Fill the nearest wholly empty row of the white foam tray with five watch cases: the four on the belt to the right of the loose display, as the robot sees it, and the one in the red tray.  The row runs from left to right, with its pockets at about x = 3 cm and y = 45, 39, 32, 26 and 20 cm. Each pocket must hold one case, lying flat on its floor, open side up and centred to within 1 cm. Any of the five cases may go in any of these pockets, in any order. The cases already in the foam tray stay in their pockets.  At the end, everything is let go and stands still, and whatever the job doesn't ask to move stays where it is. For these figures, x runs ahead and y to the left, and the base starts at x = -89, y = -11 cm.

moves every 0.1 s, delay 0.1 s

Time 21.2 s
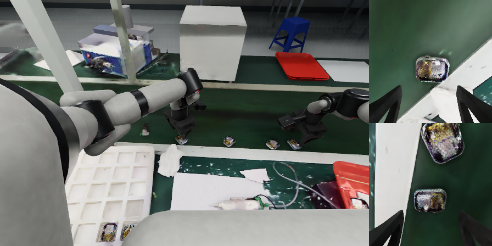C546 R604641357499600499484501599063e612562271 L493642364499600500559501419062e453564303

hold
L502501500
L502501500
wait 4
R502508500501500499494 L501507500500502500494
R504514500501499499494 L502513500500503499494
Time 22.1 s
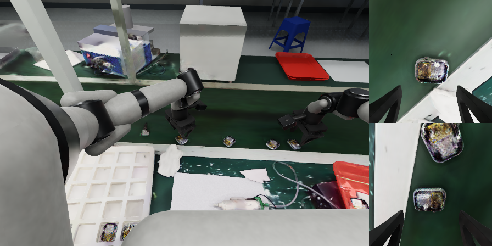C546 R605641358500600500484500599062e612562271 L494642364499600500558501419061e453564303

R503516499 L501515499500503500500
R501516497 L501513499500502500500
R500511498 L500510499
R500509498 L500508500e503498501
R500509498 L499507500500501501500e504497502
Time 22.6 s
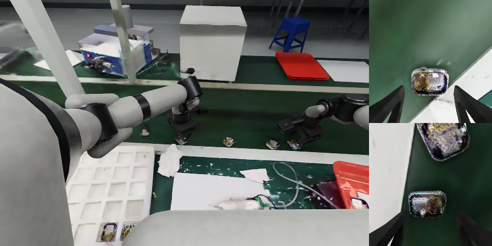C546 R606646358501600501483499598057e611565272 L494647364500600500555500417056e454565303

R499509498 L500506499
R499509498 L501503503
R500508498 L500504502
R500509497499499500500 L499505501
R500506498 L499504501
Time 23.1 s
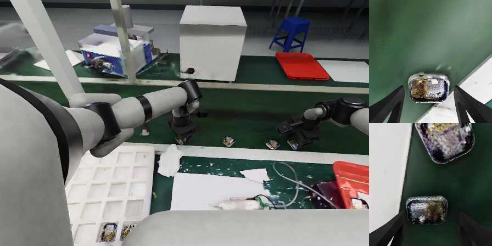C546 R606649358501600501482500598057e610567272 L495650364500600500554500416056e456565304

R499504498499500501474 L499503501500500500475
R500503498500500501474 L498502501500500500475
R500502498500501500487 L498501501500500500487
R501503497499501500487 L499501500500500500487
R500503497499500500487 L498501500500500500487
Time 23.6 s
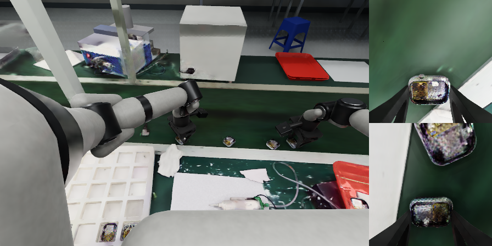C546 R606650359500600501481499598045e610567273 L495650364500600500554500416045e456565304

R500502497 L498501500
R500502497
R500502498
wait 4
R499488499 L500492499500501500490
R498474499500498500490 L500483499
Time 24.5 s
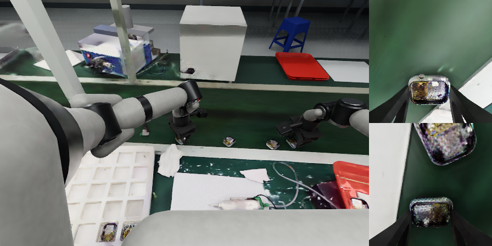C546 R606650358500600501481499598045e610567272 L495650364500600500554500416045e455565303

R493466498500495500490 L496476498500505501490
R490463498501494499490 L491472498500509501490
R479471495501493499490 L485474496501510501490
R474479492501493499490 L481477494501510500490
R470488490500493499490 L478484490500510500490
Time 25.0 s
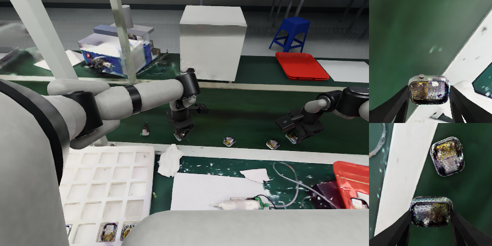C546 R598638355499600500472500596045e614559269 L493640361500600500542500409045e449557302

R469492490500493499490 L475488488500510501490
R469493491501492499490 L474492487500510501490
R469493491501492499490 L475493487501510501490
R470494491501493499490 L474495488501511501490
R469494491501493499490 L474495488501511501490
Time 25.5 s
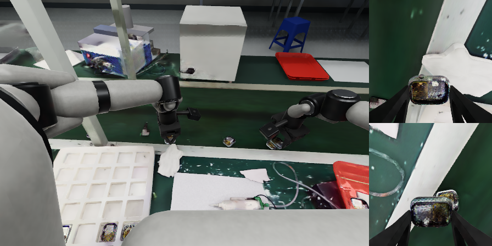C546 R581636348499600499459500591045e615557268 L483637354501600499522499403045e437548297

R469494491501492499490 L473495490501511501490
R468494492501492500490 L474494489501511501490
R465494493502492500490 L474494489501511501490
R464493492502491500490 L474495488501512501490
R464493492501491500490 L474495489502511501490
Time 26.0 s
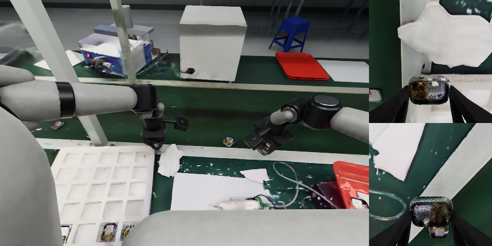C546 R565636341500600499447501585045e614559268 L472637347501600499500499400045e427540288

R466494493501492500490 L474495488501511501490
R464494493502492500490 L474495489501512501490
R464494492502491500490e492500512 L475495489501512501490
R464493492501491501490e491497514 L475495488502512501490
R466491496502492500490 L475495488502512501490
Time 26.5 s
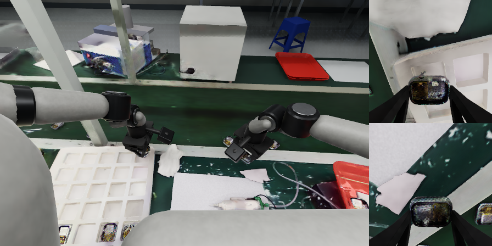C546 R547637333500600497435503576045e610563271 L461636339501600499477499403045e421534279

R467491499504493500490 L475495489501511501490
R462494491502491501490 L475495490502511501490
R462494490501491501490e487498518 L476495489502512501490
R464493493501491500490e485494520 L475496488501512501490
R466492498503492500490 L476495490502512500490
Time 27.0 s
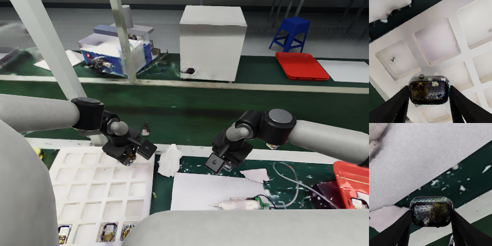C546 R530636326500600497424502565045e605566277 L451636331500600498455499411045e417528271

R467493498503492500490 L475495491502511500490
R466496491501491500490e482498519 L474496490502511501490
R466496492501492500490e480494521 L475496490502511501490
R465493497503492500490 L476496489502512500490
R464493496503492501490 L475496490502511500490
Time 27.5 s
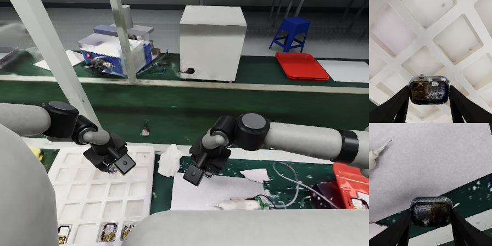C546 R513635321500600498416501553045e596566286 L441635324501600498435499424045e415525264

R465496491501492500490 L475496489502511500490
R466498491501492499490e474493521 L476496489502512500490
R466497493501492500490e472488523 L476496489501511501490
R464493495502491501490 L477496489501511501490
R464493496503492501490 L478496489502511500490
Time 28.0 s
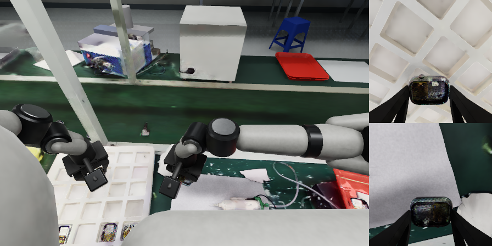C546 R496634315500600497409501541045e584567294 L429635316500600499420499440045e414522258

R464496491502491500490 L477497488502511499490
R465498489501491499490e467490517 L476496488501511500490
R464497491501492500490e465486517 L476496488501511500490
R463494493502492501490 L478496489502511500490
R463494494502492501490 L477497488501510500490
